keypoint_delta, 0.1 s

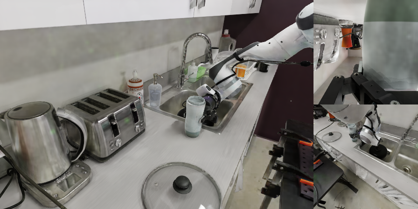R 165 431 712, -63 11 -77, 78 1 -63, 73. Camera 703, 1 46 89, 100 -2 0

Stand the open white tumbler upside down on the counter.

R500478500530501475467496524
